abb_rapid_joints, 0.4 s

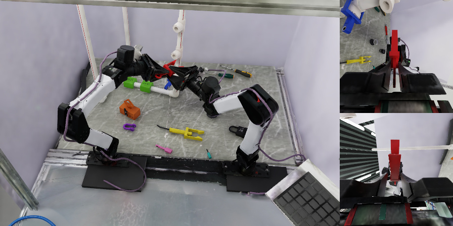R joints 45 88 39 67 -10 104, 261 47 332, 54 78 32, 2 37 -93, 43. L joints -25 59 61 -23 26 -68, 245 72 337, 58 -76 -30, 0 -37 93, 20. Camera -740 -45 1165, 67 7 -74, 9 -100 -1
T_ROB_R: MoveAbsJ [45.4,87.5,38.7,67.4,-9.6,104.1], vmax, fine, tool0;
T_ROB_R: g_MoveTo 42.7;
T_ROB_L: MoveAbsJ [-24.6,59.0,61.4,-22.8,26.3,-68.1], vmax, fine, tool0;
T_ROB_L: g_MoveTo 19.7;

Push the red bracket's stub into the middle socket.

T_ROB_R: MoveAbsJ [45.3,87.7,38.9,66.9,-9.2,104.4], vmax, fine, tool0;
T_ROB_R: g_MoveTo 42.5;
T_ROB_L: MoveAbsJ [-24.8,59.0,61.5,-22.2,24.6,-68.1], vmax, fine, tool0;
T_ROB_L: g_MoveTo 0.0;
